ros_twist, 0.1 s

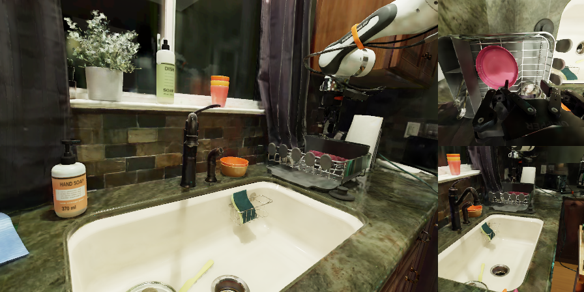R 617 -263 206, 4 -1 -100, -6 100 -2, 80. Camera 119 608 294, 81 -55 -20, -54 -84 7

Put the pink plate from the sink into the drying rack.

twist: {linear: {x: -0.012, y: 0.004, z: 0.036}, angular: {x: 0.00, y: 0.00, z: 0.00}}
gripper: {position: 0.088}
